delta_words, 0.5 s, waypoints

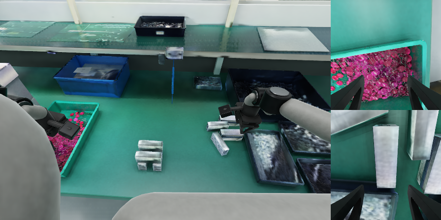R 310 533 424, 0 100 0, 2 0 100, 55. L -363 467 310, -1 100 -1, -26 -1 -97, 56. Base. Camera 614, 0 72 70, 100 0 0

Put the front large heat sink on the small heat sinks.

R right 6 down 42 away 3 tipaway 0 close 2 L tipaway 0 open 1 B500500500
